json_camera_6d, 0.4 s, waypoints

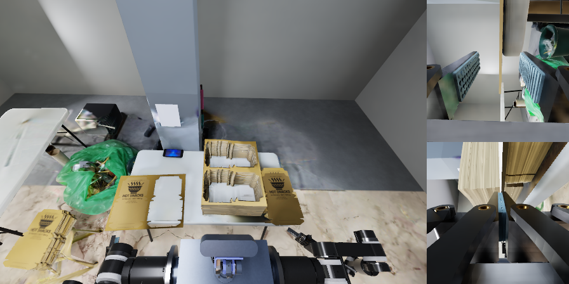R 486 560 1146, -79 -49 36, -4 63 77, 0. L -624 615 1154, -10 -78 62, -2 62 78, 47. Camera 1305, 3 -63 -78
{"right": {"position": [0.486, 0.560, 1.146], "rotation": [0.611, -0.598, 0.518, -0.040, 0.631, 0.775], "gripper": 0.000}, "left": {"position": [-0.624, 0.615, 1.154], "rotation": [0.995, -0.064, 0.079, -0.022, 0.623, 0.782], "gripper": 0.047}}

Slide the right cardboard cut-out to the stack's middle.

{"right": {"position": [0.485, 0.557, 1.149], "rotation": [0.611, -0.597, 0.519, -0.038, 0.633, 0.773], "gripper": 0.000}, "left": {"position": [-0.624, 0.616, 1.154], "rotation": [0.995, -0.062, 0.081, -0.025, 0.619, 0.785], "gripper": 0.050}}
